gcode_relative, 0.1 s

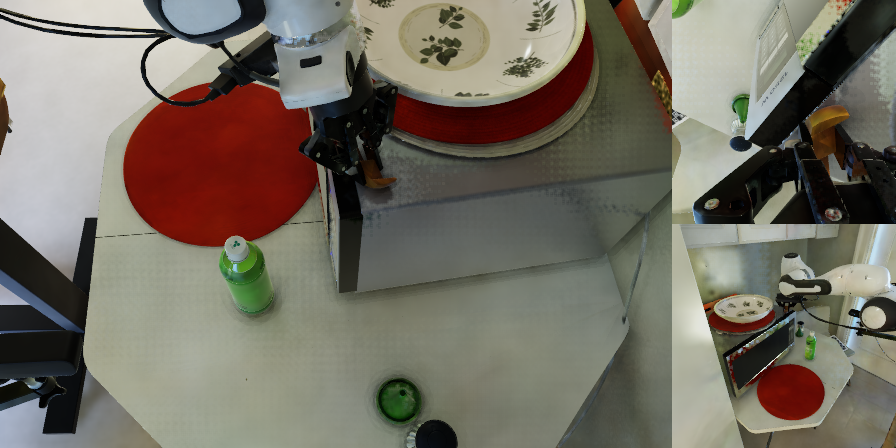R 832 -173 320, 27 -22 -94, 75 66 6, 24. Camera 778 -551 917, 2 45 -89, 100 -5 0

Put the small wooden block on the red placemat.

G91 G1 X-0.2 Y0.6 Z-0.1 A0.0 B0.0 C0.0 S0.2
